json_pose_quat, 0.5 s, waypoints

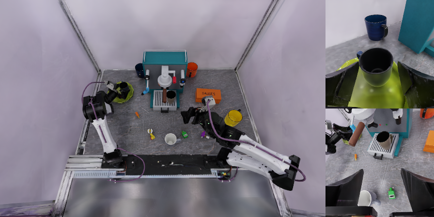R 219 -106 237, 87 42 -26, 34 -89 -31, 84. L 513 324 72, 82 -57 4, -57 -82 -3, 83. Camera -171 29 951, 50 1 -87, 0 -100 -1
{"right": {"position": [0.219, -0.106, 0.237], "rotation": [0.230, -0.792, -0.050, -0.563], "gripper": 0.084}, "left": {"position": [0.513, 0.324, 0.072], "rotation": [0.205, 0.659, -0.215, 0.691], "gripper": 0.083}}

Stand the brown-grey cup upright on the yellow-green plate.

{"left": {"position": [0.463, 0.348, 0.113], "rotation": [0.204, 0.659, -0.200, 0.696], "gripper": 0.084}}
